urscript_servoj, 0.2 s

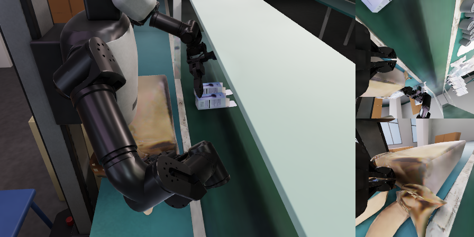R joints -44 -50 77 -104 -99 67 14, 121 -53 67, -56 63 -55, 32 -44 -84, 0. L joints -55 78 -71 -91 75 49 -55, 361 302 149, 1 -78 -62, -47 -55 69, 3. Camera 181 -809 818, 6 81 -58, 100 -7 0
servoj([-0.7696, -0.8730, 1.3491, -1.8097, -1.7262, 1.1669, 0.2373]) # right
rq_move(255) # right
servoj([-0.9623, 1.3674, -1.2430, -1.5850, 1.3031, 0.8550, -0.9561]) # left
rq_move(248) # left

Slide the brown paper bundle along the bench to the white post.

servoj([-0.7663, -0.8542, 1.3321, -1.8241, -1.7670, 1.1473, 0.2426]) # right
rq_move(249) # right
rq_move(246) # left
